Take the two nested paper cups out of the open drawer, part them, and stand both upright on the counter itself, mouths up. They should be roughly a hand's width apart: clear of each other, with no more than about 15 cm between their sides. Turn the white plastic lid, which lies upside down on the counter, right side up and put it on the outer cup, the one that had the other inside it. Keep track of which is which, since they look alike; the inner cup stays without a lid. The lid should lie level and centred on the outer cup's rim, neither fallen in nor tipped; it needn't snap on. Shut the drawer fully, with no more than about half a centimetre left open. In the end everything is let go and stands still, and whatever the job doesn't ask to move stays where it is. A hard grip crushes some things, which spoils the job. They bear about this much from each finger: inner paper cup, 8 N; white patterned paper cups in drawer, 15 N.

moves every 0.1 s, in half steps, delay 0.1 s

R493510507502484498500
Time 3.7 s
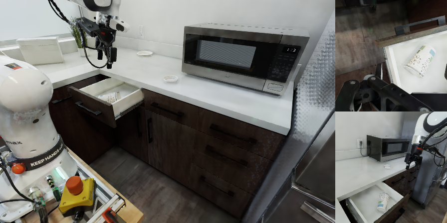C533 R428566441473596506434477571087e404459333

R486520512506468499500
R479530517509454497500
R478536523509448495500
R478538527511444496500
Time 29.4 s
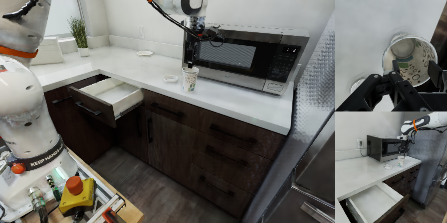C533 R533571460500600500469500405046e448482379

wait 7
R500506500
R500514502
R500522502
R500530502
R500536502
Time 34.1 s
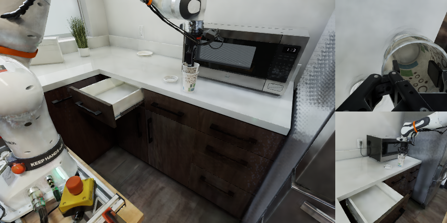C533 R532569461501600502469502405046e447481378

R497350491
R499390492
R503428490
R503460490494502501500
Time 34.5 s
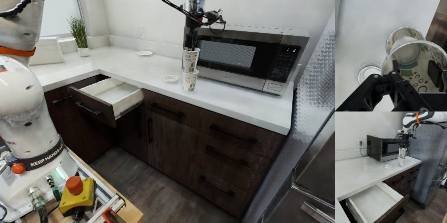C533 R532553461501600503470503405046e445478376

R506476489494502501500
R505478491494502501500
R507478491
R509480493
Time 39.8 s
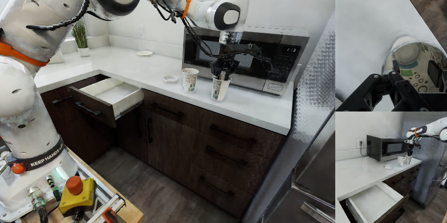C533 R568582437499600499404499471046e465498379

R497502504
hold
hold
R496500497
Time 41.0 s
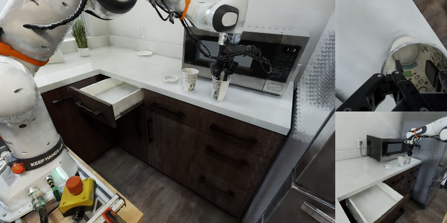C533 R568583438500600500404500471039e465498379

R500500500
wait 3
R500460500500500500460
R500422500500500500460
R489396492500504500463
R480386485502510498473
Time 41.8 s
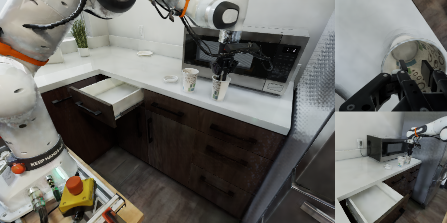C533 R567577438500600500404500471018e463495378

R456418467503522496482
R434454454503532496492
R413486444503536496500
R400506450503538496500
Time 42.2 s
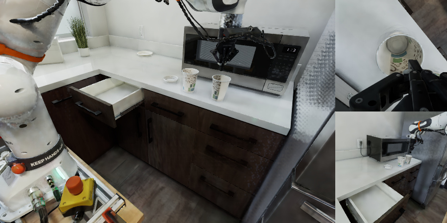C533 R563566435501600503402501478000e458488375

R391514457505538495500
R390516463503536492500
R389518473503532492500
R390518481501530492500
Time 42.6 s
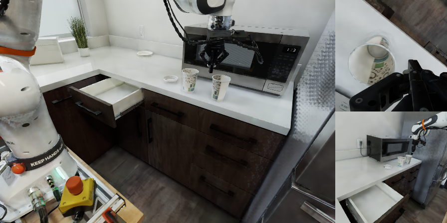C533 R548568431501600506400502497000e446475368

R391518487502530490500
R421512490502522490500
R422512492502522490500
R422512492502524490500
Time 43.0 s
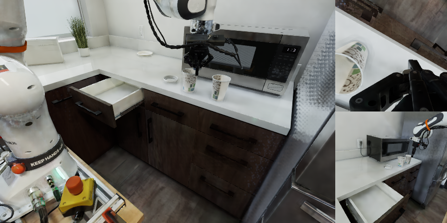C533 R535571432503600508400502507000e438469363

R416516495502526490500
R432512496502520490500
R429510499502520490500
R427510501502522490500
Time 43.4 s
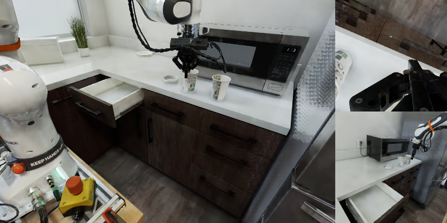C533 R522574432504600509402503518000e431465358

R417512503504524488500
R435508504503520490500
R431508504503520490500
R429508503503522490500
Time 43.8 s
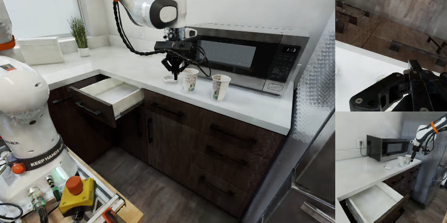C533 R510577433506599509404504528000e426463353

R420510504504524488500
R435506504504520488500
R430508506503520490500
R428508507505522491500
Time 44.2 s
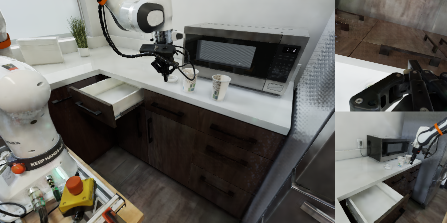C533 R499580434509599509407505537000e422461349

R422510508506524489500
R438506507505520491500
R434506508505520491500
R432506510505522491500
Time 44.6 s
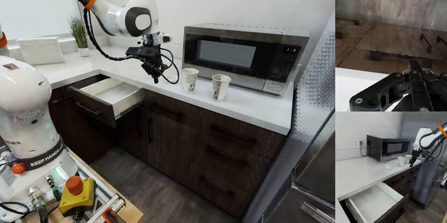C533 R488583435511599510412505546000e419460346

R422510510506524489500
R438506511505518491500
R434508510507518491500
R431508512507520491500
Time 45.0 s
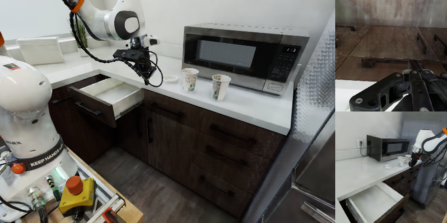C533 R476586436513599510416506555000e415460344

R421510512508524489500
R437506513505518491500
R433506512507520491500
R431506514507522491500
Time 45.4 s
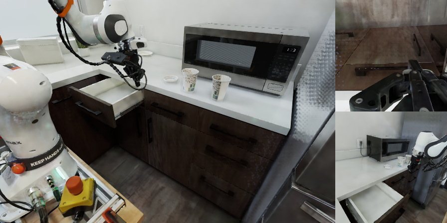C533 R465589437516598510422507563000e412459342

R421510514509524491500
R437506515507518491500
R435508514507518491500
R433508516509520491500
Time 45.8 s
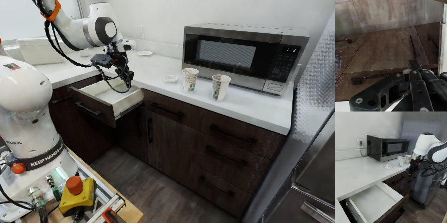C533 R454591437519598509429507570000e409459342

R420510518509522491500
R437506517509518493500
R433508516509518493500
R431508518509520493500
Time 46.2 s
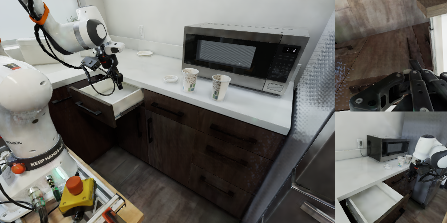C533 R442594438521597509436507577000e407459342

R418512520509522493500
R434508518509518493500
R430512520507518493500
R428514519507520495500
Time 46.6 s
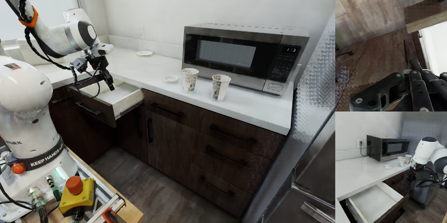C533 R433596439524597510443506582000e405459343

R416520522507522495500
R432516520505518495500
R428518521505520495500
R425516525505522495500
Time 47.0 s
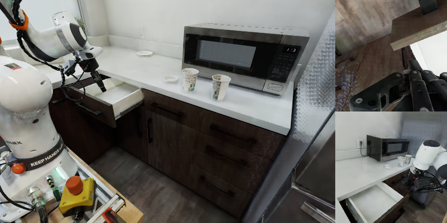C533 R420599440526596510452504588000e403460345

R415518527505524495500
R429514528503518496500
R425516529503518496500
R421518530505520497500
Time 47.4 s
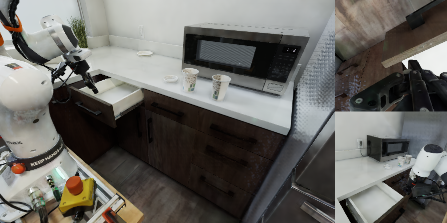C533 R410601440529595509461503592000e403460349

R410520533505524495500
R425518529505520497500
R424526533505518497500
R426534537505518495500
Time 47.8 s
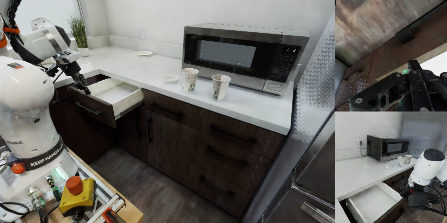C533 R399604442531595508470502595000e404462355

R423538539505518495500
R426556545505502493500
R436572551505486491500
R448574551505478491500
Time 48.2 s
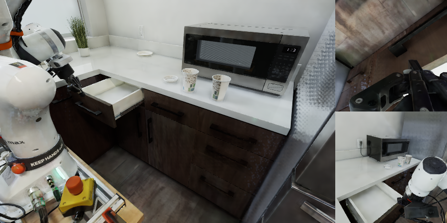C533 R390610444535593510471500596000e407465366

R461584555505474493500
R468588562505470491500
R477574559505476493500
R490552563505486495500
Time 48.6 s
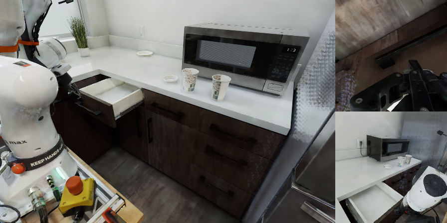C533 R386621449537591517457501590000e410470378

R504530567504496499500
R513512571506500499500
R519504572506500499500
R527502577505496497500
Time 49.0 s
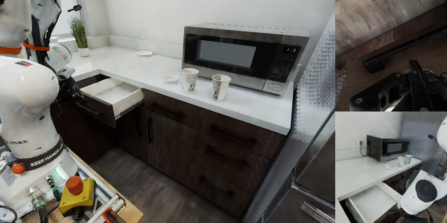C533 R388624455537591517457501590000e412475385

R534504584
R544504598507490493500
R555502616512486488500
R561502620514482486500
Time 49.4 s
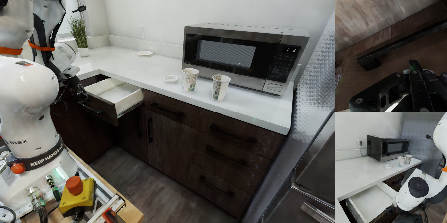C533 R392624462538591519454501589000e413477387

R562500625515480482500
R562500625515478480500
R558500622517476480500
R558500624517476478500
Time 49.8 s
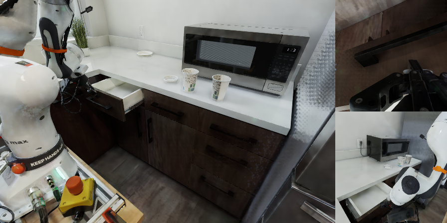C533 R400624474542587527446499584000e415480391

R558500624517476478500
R556498624517476480500
R556498626517476478500
R555498628519474479500
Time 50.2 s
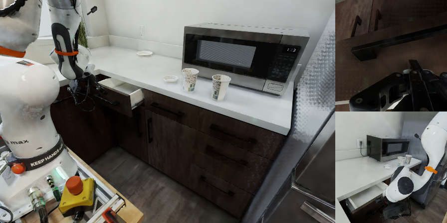C533 R409624486546581537438500578000e416484395

R552498623519476481500
R549498619517478482500
R542498612516482486500
R534498598514484490500
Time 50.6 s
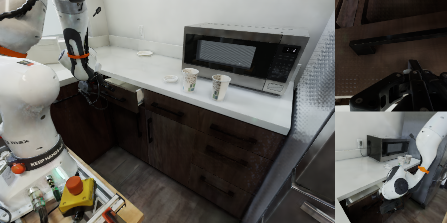C533 R416624496548575545431501573000e417487398

R525498589511488494500
R520498580509490497500
R512498569506492499500
R510498564506492499500
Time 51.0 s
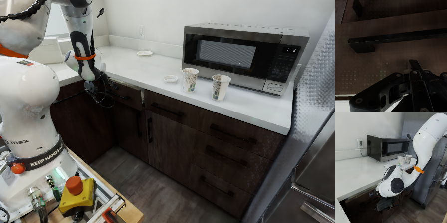C533 R421624504550572548429501571000e419491401

R509498560504492499500
R508500554504492499500
R508500552504494501500
R509500550504494501500
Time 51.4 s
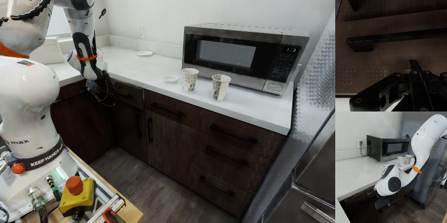C533 R422624507550571549429502570000e419492402

R509500550504494501500
R509500550504494501500
R507500546504496503500
R506502541504496503500
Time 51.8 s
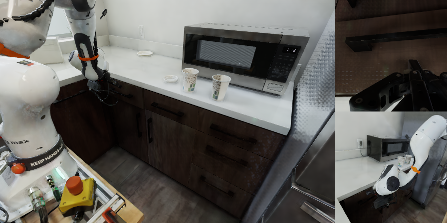C533 R423624509550571550428502570000e419493402

R502502537
R503502533
R501502531
R501502531
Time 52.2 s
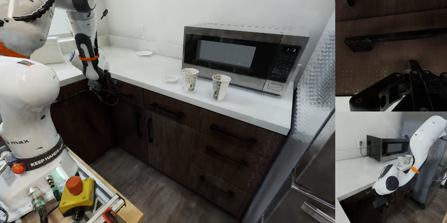C533 R423624510549571550428501570000e420494403

R502502529
R503502523
R502502514
R503498509
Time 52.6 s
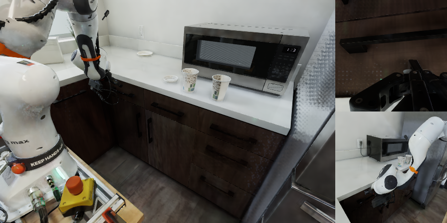C533 R423624513548572551428500569000e420495404

R505496507
R505494507
R505494507
R505494507
R505494507
R505494507
R505494507
R505494507
R505494507
R515490478503500496500
R524484451505500495500
R528480435505500495500
R534474408507504495500
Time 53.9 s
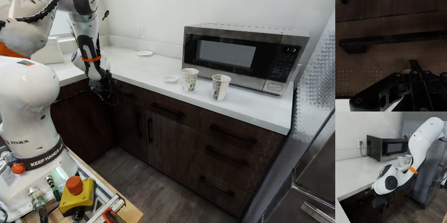C533 R424625513548571552426500568000e420495403

R533468388507504495500
R524468384507504495500
R539446378507506493540
R555426377509508491540
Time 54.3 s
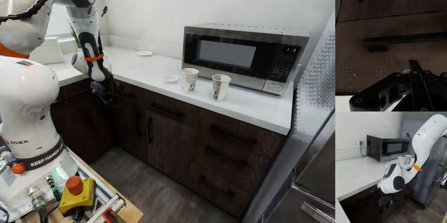C533 R429623504550569553426500568001e421490399

R577402378512508488540
R560416398512508490540
R564410397512508490540
R567408395514508488540
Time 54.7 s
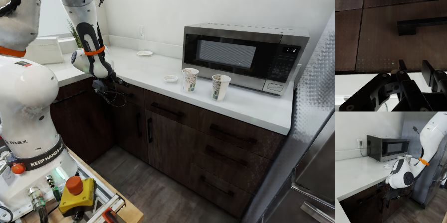C533 R440612494554564555428501569038e421480389

R580400389514508488540
R590396386516508486540
R592394385516508486532
R589422406514506488523
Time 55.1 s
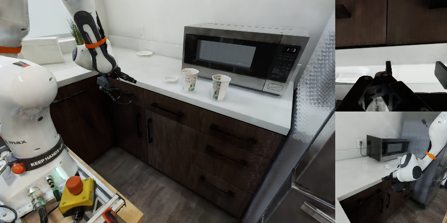C533 R452601486559558557430501571069e421473380

R586452430511506492514
R556478448509504495505
R553502468508504499500
R555514482506502499500
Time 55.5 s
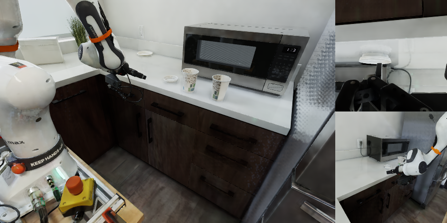C533 R468592480563551558431502573087e422469373

R546518489506502501500
R557524499506502501500
R562528505506502501500
R552528504506502501500
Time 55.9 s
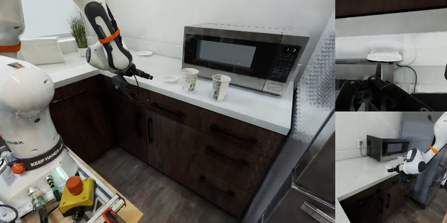C533 R478593481565548559432503573087e426470375

R556528506506502503500e543522521
R551528508508502503500e544524517
R549526510508502503500
R530522505508502503500
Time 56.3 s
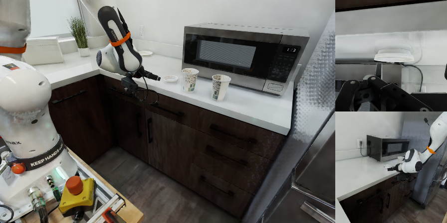C533 R490595483566546559433503574087e431474378

R519520505506502503500
R509516505506500503500
R508512503508500503500e527510498
R508512501508500503500e529508494
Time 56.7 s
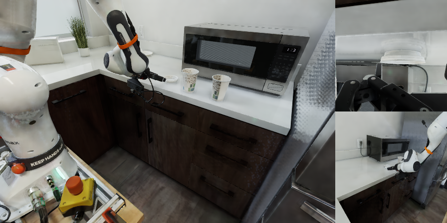C533 R495597485567546559433503574087e435476380

R507512497506500503500
R507512497
R502510498
R498508500504500499500
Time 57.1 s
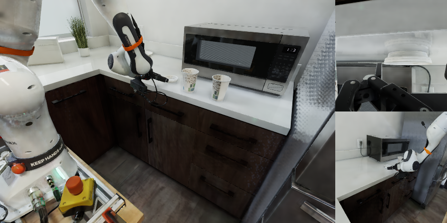C533 R499598485567545559433502575087e439478380

R494508499
R490508497e518502491
R487506494e516500488
R485506492
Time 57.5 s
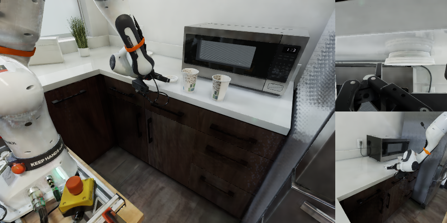C533 R500598487567545559433501575087e440479380

R485504490
R483504491
R481502493
R483504491
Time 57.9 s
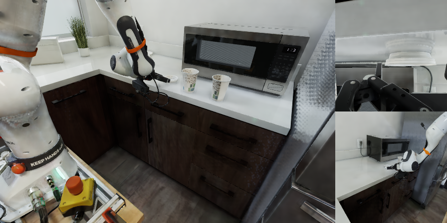C533 R500599487567545559433501575087e442479379

R488502488
R494500489
R498498490
R499494494
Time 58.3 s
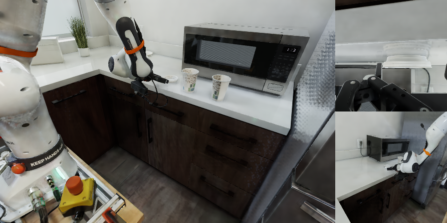C533 R498600486567544560433501574087e442479379

R501492496
R500490498
R498492500
R498494500
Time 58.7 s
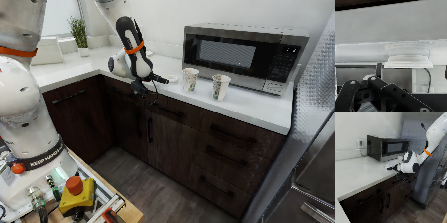C533 R499599485567544560433501574087e442479379

hold
hold
hold
hold
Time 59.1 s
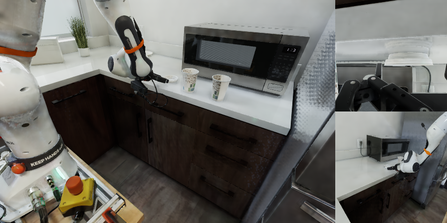C533 R499599485567544560433501575087e442479379

hold
R512508514
R523512524
R531516533
R531518533
R533524533e543534513
R532526531e545534511
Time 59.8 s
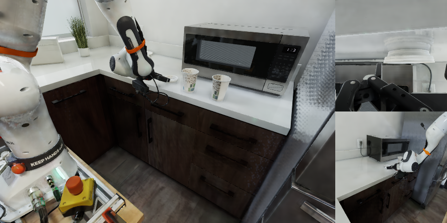C533 R501598488568542560434500575087e443480379

R530524529
R527522524
R522520526
R520518527
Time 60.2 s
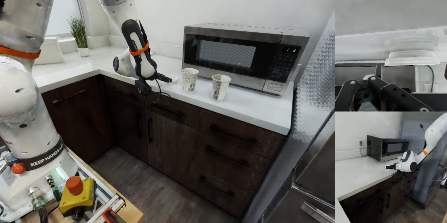C533 R504599490568542560434499575087e446482380

R520516527e536528505
R520518525e536528503
R517518521
R516520515
